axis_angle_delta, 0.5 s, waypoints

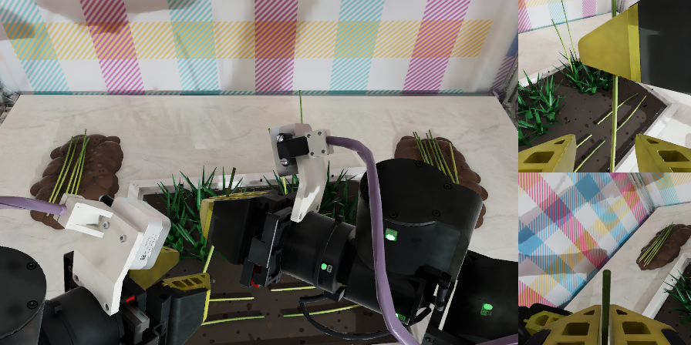R 213 40 272, 50 86 -12, 66 -47 -58, 3. L 167 67 237, 67 -63 -39, -64 -76 12, 39. Camera -30 -1 585, 68 -1 -73, -1 -100 0

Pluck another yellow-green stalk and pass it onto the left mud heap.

right gripper: 0.0
left position: 1.7 -2.7 -2.2; rotation: 0.19 -0.03 -0.98 2.7; gripper: 4.0
